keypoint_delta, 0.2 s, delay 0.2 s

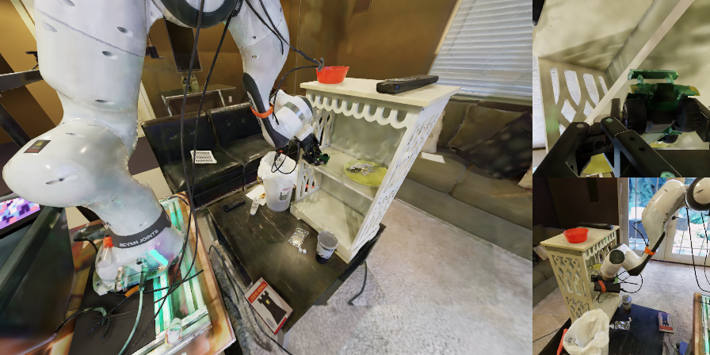R 229 386 669, 62 78 4, 33 -31 89, 60. Camera 829, -1 59 81, 100 2 0

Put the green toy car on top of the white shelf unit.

R498496497514488532487514463
